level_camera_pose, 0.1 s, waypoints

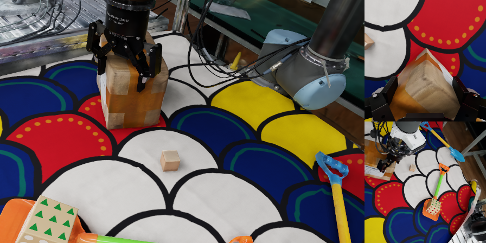R -53 345 533, 1 100 0, -92 1 40, 88. Camera 455, 13 61 78, 98 -21 0
R487586383501600500408501540088

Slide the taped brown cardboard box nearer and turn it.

R492586387500600500405500530088
